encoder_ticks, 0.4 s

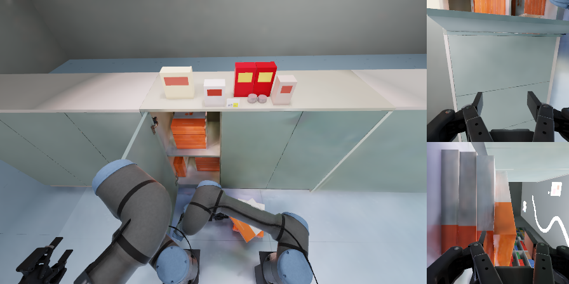R joints -20 -175 -74 -111 68 89, 330 -9 -365, 4 -100 -1, 0 -1 100, 57. L joints 55 -81 -104 -151 55 255, 27 560 271, 94 5 -34, -34 -2 -94, 65. Camera -55 53 876, 67 4 -75, 3 -100 -3
1817,59,1206,789,2817,3058,57,2677,1132,866,325,2673,4944,65

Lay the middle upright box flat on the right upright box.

1836,188,1109,933,2795,2998,58,2677,1132,866,325,2673,4944,65
